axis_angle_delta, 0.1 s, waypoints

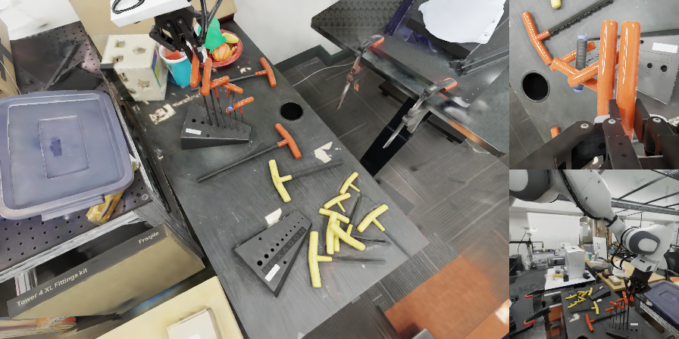R 566 -316 265, -14 25 -96, 72 -64 -28, 16. Camera 808 145 706, -30 -33 -89, -74 67 0

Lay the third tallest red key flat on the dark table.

position: 0.0 0.0 3.4; rotation: 0.95 0.25 0.19 0.6; gripper: 0.0
